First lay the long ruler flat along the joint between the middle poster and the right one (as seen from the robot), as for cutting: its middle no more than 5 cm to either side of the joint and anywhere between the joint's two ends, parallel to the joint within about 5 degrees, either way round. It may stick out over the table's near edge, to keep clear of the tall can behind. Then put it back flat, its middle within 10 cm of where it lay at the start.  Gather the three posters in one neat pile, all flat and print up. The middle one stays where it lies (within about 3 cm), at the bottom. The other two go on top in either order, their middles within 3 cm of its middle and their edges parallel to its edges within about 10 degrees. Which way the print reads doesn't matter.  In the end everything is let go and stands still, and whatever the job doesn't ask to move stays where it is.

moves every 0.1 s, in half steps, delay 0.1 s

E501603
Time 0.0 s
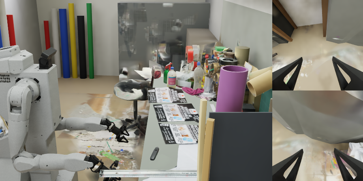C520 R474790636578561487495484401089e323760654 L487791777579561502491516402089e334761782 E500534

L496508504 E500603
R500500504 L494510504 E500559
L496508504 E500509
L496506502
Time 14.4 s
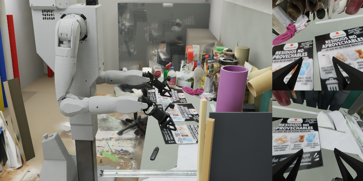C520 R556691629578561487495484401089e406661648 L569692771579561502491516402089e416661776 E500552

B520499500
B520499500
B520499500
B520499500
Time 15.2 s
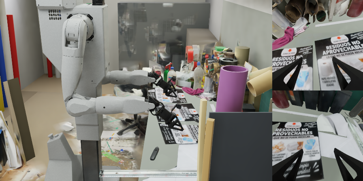C520 R566691629578561487495484401089e415661647 L578692770579561502491516402089e426661775 E500552

B520499500
B520499500
B519499500
B515499500
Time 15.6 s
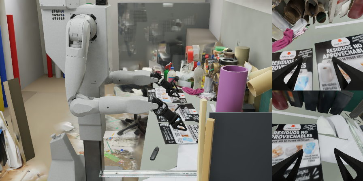C520 R571691628578561487495484401089e420661647 L583692770579561502491516402089e431661775 E500552

B510499500
B505499500
hold
hold
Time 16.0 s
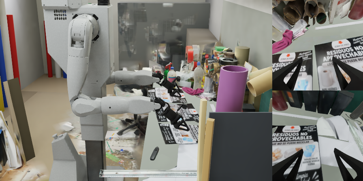C520 R573691628578561487495484401089e422661646 L586692769579561502491516402089e433661775 E500552

hold
R495498482500500502500
R489500463502500504500
R479500435503500508500
R472500418503502510500
R466498396505502512500
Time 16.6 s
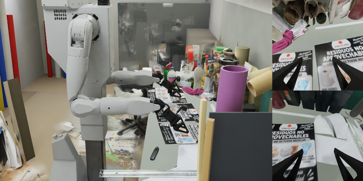C520 R571691620576564488496487401089e422660642 L586692769579561502491516402089e433661775 E500552

R461500383505500514500
R456500371505500514500
R455502365503502514500
R454504371505500516500
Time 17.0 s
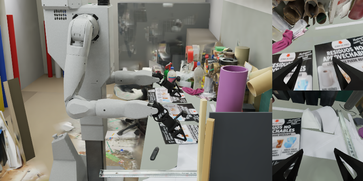C520 R563690598570570491497491400089e419657628 L586692769579561502491516402089e433661775 E500552

R456504375505500516500
R458502375505500516500
R458500371505502516500
R461500387505500514500
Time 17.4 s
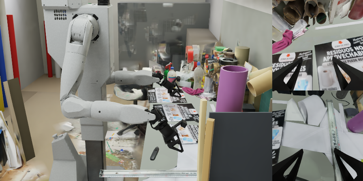C520 R555692574563578496498496400089e418650611 L586692769579561502491516402089e433661775 E500552

R464498396503502512500e492450420
R471500416503500510500e495454432
R474502426501500508500
R484514449
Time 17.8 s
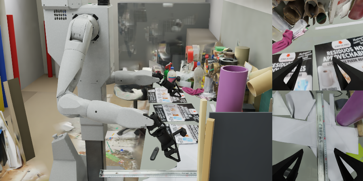C520 R548692555557582498497500400089e417642598 L586692769579561502491516402089e433661775 E500552

R492530475502500504500
R496536496e505490490
R500528498
R502506494
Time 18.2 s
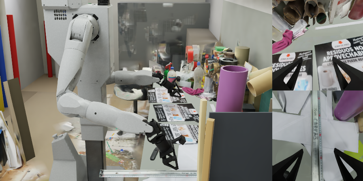C520 R546699551554584499497501400089e418640595 L586692769579561502491516402089e433661775 E500552

R503494492
R504492494
R504494496
R502496496
